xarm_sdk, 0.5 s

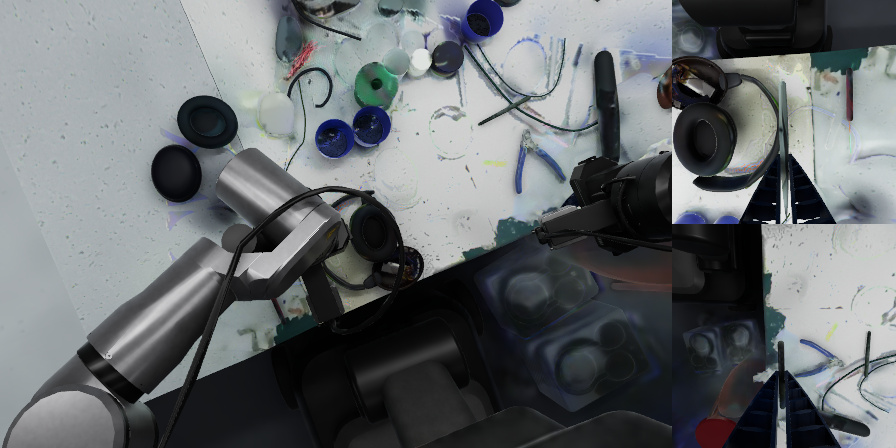R 235 -264 186, -7 4 -100, 100 6 -7, 5. L 299 104 90, -30 -6 -95, -3 100 -5, 7. Camera 357 104 843, -4 -7 -100, -34 -94 7
right.set_servo_cartesian([235.3, -264.3, 185.7, -176.0, -2.3, 93.3])
right.set_gripper_position(46)
left.set_servo_cartesian([299.5, 104.4, 89.8, -176.7, -17.3, -179.1])
left.set_gripper_position(60)

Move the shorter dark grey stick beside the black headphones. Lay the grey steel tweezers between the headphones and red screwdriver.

right.set_servo_cartesian([235.3, -264.4, 185.7, -176.0, -2.3, 93.3])
right.set_gripper_position(0)
left.set_servo_cartesian([280.1, 154.7, 47.7, -180.0, -23.8, -177.2])
left.set_gripper_position(0)
